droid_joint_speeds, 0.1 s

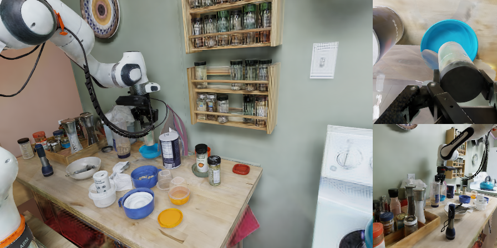R joints 11 19 -2 -109 1 133 3, 635 102 150, 9 1 -100, -9 100 0, 49. Camera -72 -607 516, 77 53 -35, 54 -84 -8

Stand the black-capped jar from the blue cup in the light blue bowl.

[-0.01, 0.08, 0.02, -0.05, 0.00, 0.15, 0.00, 0.89]
